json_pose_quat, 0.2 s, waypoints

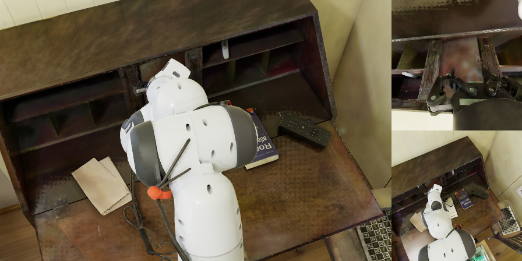R 729 -78 147, 77 -7 -64, 9 100 0, 84. Camera -158 84 1198, 53 -17 -83, -32 -95 -1
{"arm": {"position": [0.729, -0.078, 0.147], "rotation": [0.425, 0.041, 0.904, -0.017], "gripper": 0.084}}

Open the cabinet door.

{"arm": {"position": [0.694, -0.102, 0.146], "rotation": [0.420, 0.052, 0.906, -0.020]}}
